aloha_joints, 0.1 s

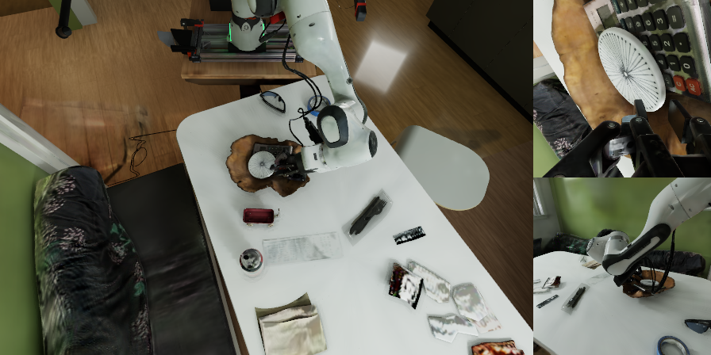R joints 23 66 -1 -58 -36 94 62, 656 104 61, -16 -72 -68, 38 59 -71, 29. Camera 1101 66 878, -45 1 -89, 1 100 0
[0.406, 1.153, -0.012, -1.006, -0.635, 1.633, 1.081, 0.33]

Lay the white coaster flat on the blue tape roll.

[0.396, 1.166, -0.004, -0.994, -0.629, 1.637, 1.057, 0.33]
